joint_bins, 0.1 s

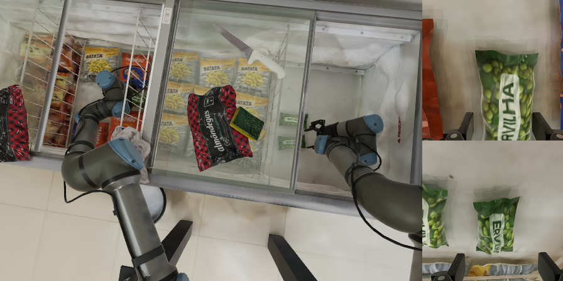R joints -89 -173 -71 -38 124 75, 640 -282 110, -20 54 -82, -97 -23 9, 79. L joints -57 -187 -38 -48 88 -52, 739 612 51, 0 -4 -100, 100 -9 0, 64. Camera 462 83 1343, 9 7 -99, 14 -99 -6

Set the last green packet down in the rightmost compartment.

128 128 128 128 128 128 228 128 128 128 128 128 128 70
